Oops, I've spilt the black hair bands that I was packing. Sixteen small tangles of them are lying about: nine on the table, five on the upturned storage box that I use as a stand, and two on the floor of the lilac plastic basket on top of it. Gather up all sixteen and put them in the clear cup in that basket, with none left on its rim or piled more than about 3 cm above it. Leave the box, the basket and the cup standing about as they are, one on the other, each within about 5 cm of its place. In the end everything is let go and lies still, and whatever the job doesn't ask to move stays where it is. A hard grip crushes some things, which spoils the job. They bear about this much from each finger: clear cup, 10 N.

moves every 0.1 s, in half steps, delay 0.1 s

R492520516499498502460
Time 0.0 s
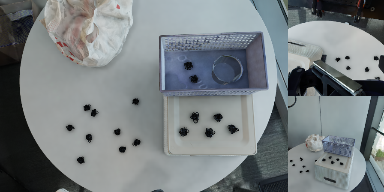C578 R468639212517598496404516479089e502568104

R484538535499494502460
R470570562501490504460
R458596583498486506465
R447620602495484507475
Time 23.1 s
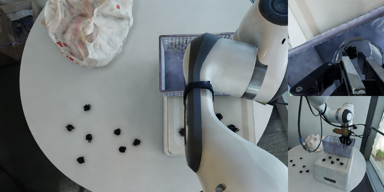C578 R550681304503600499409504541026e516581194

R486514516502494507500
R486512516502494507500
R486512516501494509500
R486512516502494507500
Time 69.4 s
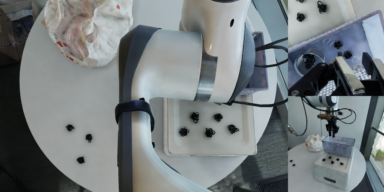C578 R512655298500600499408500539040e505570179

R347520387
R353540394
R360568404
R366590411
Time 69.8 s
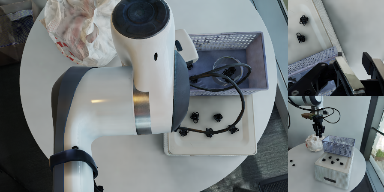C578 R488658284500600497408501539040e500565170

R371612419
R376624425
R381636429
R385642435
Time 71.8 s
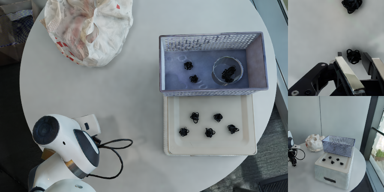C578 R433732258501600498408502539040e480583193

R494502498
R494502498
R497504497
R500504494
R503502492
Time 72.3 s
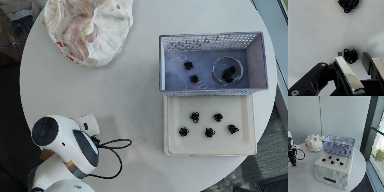C578 R432732259500600500408501539040e480583193

R502500494
R503498497
hold
hold
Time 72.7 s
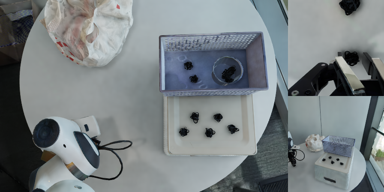C578 R433732258500600500408500539040e480583193

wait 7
R501498498500500500460
R501498498500500500460
R501500498500500500463
R501500498500500500473
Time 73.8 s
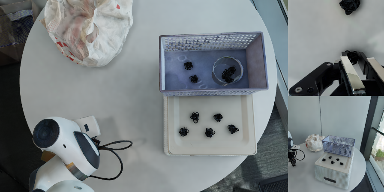C578 R433732258500600500408500539017e480583193

R500500500500500500483
R498500499500500500484
R498500499500500500484
R498484499
R498468499
R515442505
R532420507
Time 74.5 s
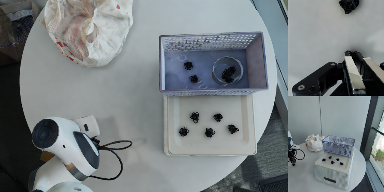C578 R433729259500600501408499539016e481581191

R557396513
R576378518
R589364523493498502490
R598358524493496502490
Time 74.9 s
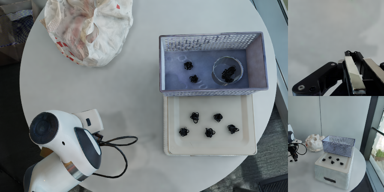C578 R442714264501600503409500540016e486574184

R600354522494496504490
R600350522494496504490
R600352522494496504490
R601352527494496504490
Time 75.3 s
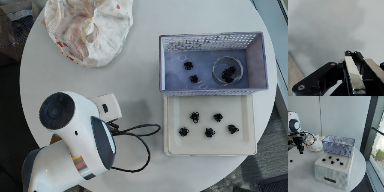C578 R459692270502600503409501541016e493566172

R607356533494496504490
R611360539494496506490
R620372544494496506490
R625380548494494506490
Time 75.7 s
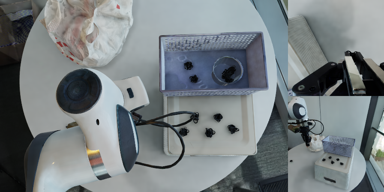C578 R478670275503600503409501541016e498563163

R631402554493494508490
R635418562493494508490
R644448573493494508490
R646474585493494508490
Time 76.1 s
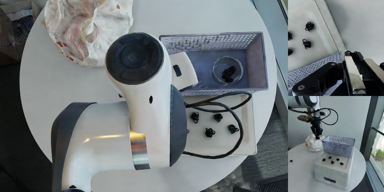C578 R501655281504600503409502541016e502563163

R649506596493494508490
R650532605491494507490
R641554604490494509490
R636568602492494510490
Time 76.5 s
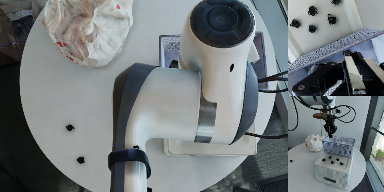C578 R526655291504600502409503541016e506566172

R619582597494494511490
R606590590495494509490
R580594579497494509490
R558596571499494508490
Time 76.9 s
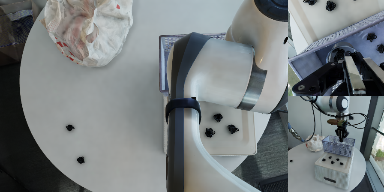C578 R545666300504600499409503542016e512574186

R531588557501494509490
R513578547501494509490
R500560536502494507490
R496544528502494507490
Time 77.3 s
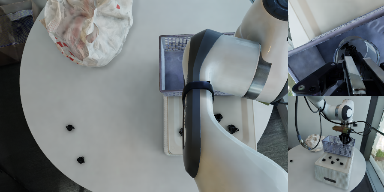C578 R549678304503600498409504541016e515580193

R494530523504494508514
R492520518504494508510
R490516516504496508510
R490516516502496507500
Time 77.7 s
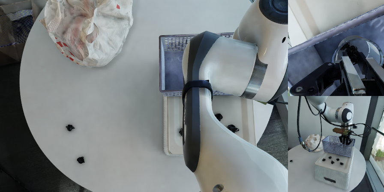C578 R549680305503600499409503541026e515581194

R491516514502496507500
R491516514502496507500
R491516514502496507500
R491516514502496507500
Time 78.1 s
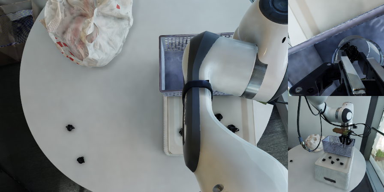C578 R549680305503600499409503541026e515581194

R491514514502496507500
R495512513502496505500
R499506510
R501500509
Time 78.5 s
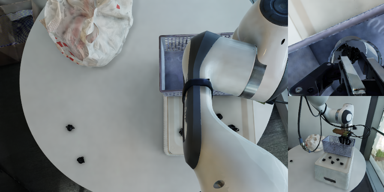C578 R548682306500600500408500539026e515582195

R502496505
R503496503
R502496501
hold
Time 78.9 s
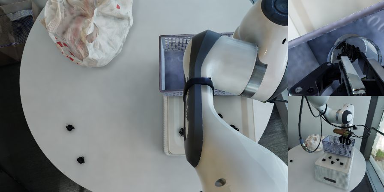C578 R548682307500600501408500539026e516582195

hold
hold
hold
hold
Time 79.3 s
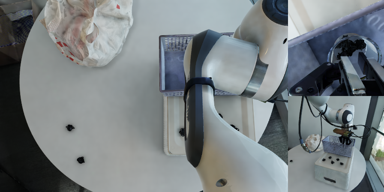C578 R548681307500600501408500539026e516582195

hold
hold
hold
hold
hold
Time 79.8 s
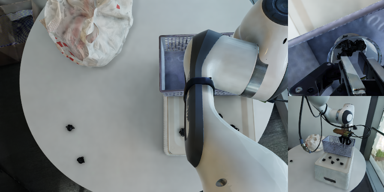C578 R548682307500600501408500539026e516582195

hold
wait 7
R499482497
R498464493
R483444488
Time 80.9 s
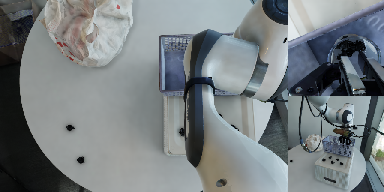C578 R548681306500600500408500539026e516582194

R466428482
R436420476
R413416470
R387422465499502497514
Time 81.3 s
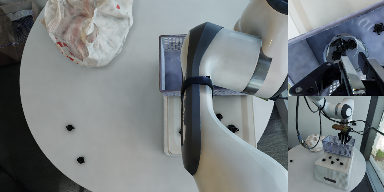C578 R542670306499600500407499538026e513579191

R375430457499504497514
R363440448499504497511
R362448441
R358460433499504496500
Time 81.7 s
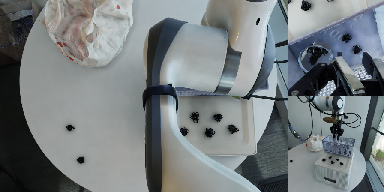C578 R521660303497600500407497537040e508573185

R357468431500504494500
R356486427498504493500
R357500425499504491500
R361522426501502492500
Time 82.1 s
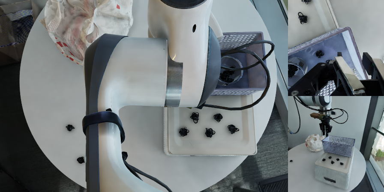C578 R497656297496600499407497538040e502569179

R364540429501502492500
R369562433505504493500
R374580437505504493500
R377596440506504494500
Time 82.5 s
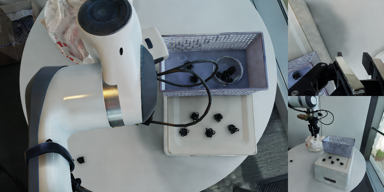C578 R474662288497600497407498538040e497567175

R381606441507502492500
R384614445507502492500
R384622449506502494500
R387630454506502496500
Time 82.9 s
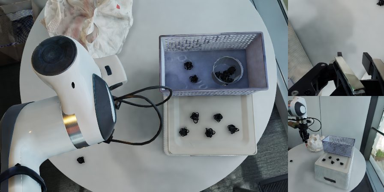C578 R454677279498600497407499538040e493568176

R387634459506502496500
R392636462506502496500
R394636465506502496500
R397634468505502498500
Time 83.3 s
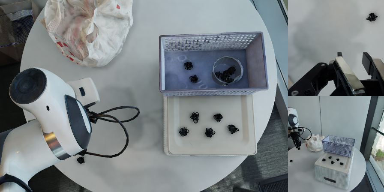C578 R436696273499600497408500538040e487573182

R402632472505502498500
R408626478505502498500
R412620486505502498500
R421608496507502498500
